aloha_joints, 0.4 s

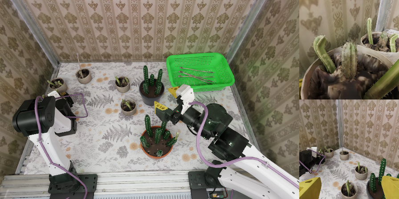R joints 46 44 43 -2 1 0, 222 -80 357, 71 70 -4, 70 -71 0, 69. L joints 11 119 31 76 -31 -5, 404 473 69, 72 67 -18, 68 -73 -1, 83. Camera -91 -12 840, 54 -3 -84, -3 -100 2
[0.195, 2.077, 0.546, 1.318, -0.545, -0.092, 0.89, 0.795, 0.762, 0.756, -0.030, 0.016, 0.000, 0.74]

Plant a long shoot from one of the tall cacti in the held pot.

[0.208, 2.190, 0.599, 1.375, -0.636, -0.121, 0.78, 0.795, 0.762, 0.756, -0.030, 0.016, 0.000, 0.76]
